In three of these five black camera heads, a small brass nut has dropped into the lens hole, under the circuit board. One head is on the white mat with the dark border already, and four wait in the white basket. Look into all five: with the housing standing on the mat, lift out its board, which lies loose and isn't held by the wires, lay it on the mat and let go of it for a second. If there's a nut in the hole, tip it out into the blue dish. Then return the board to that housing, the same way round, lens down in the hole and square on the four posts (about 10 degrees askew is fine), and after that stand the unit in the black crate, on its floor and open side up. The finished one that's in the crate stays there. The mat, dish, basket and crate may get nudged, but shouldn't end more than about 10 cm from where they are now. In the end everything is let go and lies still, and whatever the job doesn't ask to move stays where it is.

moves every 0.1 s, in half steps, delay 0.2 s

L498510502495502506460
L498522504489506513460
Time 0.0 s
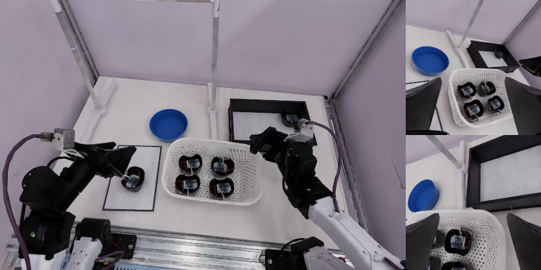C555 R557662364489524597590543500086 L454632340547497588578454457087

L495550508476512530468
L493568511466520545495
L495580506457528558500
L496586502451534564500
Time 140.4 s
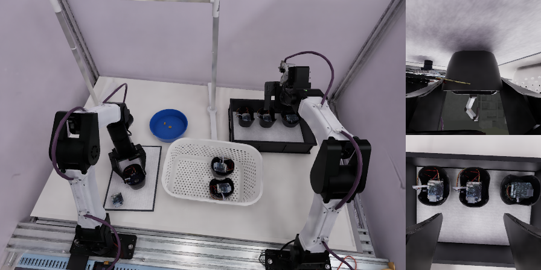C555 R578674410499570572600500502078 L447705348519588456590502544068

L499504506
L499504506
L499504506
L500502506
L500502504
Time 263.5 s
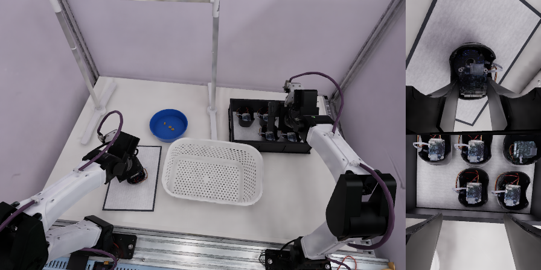C555 R578674387498569572600500502078 L445696352487585551587485548035

L498518502489504507490
L498530504483504509490
L499536506479506510490
L499524514483506509490
L502510524489506507490
L504498530494504504490
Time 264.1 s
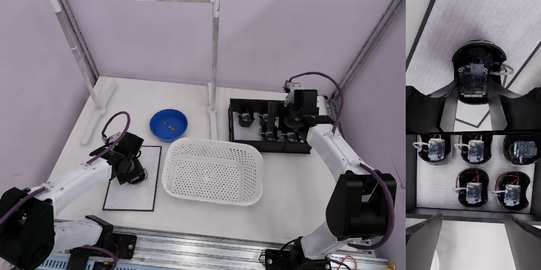C555 R578674387498569572600500502078 L444704350482589541588495548035

L502500528494504504490
L502496524
L502492522
L502492520
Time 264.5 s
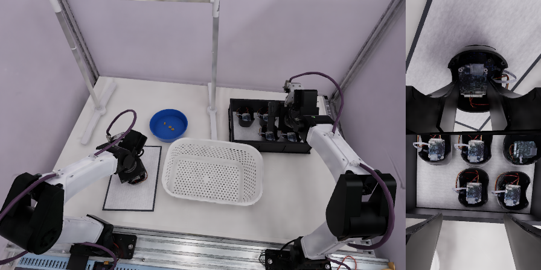C555 R578674387498569572600500502078 L444705351481591538588499547035

L502492520
L502492520
L501492518
L501492516
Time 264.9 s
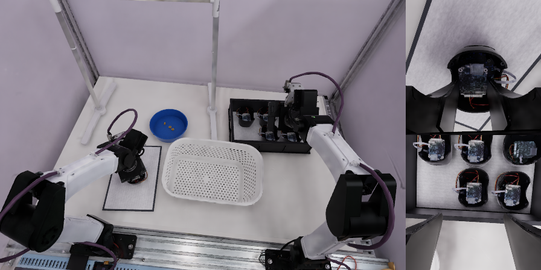C555 R578674387498569572600500502078 L444705352481591538589500547035

L501492510
L502494506
L502496502
hold
